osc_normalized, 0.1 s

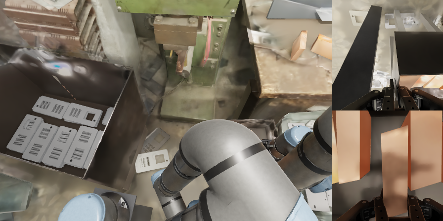R 328 -265 -133, 0 5 -100, 99 12 1, 36. L 94 -191 -98, 11 -64 -76, 99 17 0, 6. Camera 60 57 762, 45 14 -88, 18 -98 -7

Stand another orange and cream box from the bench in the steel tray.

[0.013, 0.002, 0.005, 0.000, 0.000, 0.000, 1.00, 0.000, 0.000, 0.000, 0.000, 0.000, 0.000, 1.00]
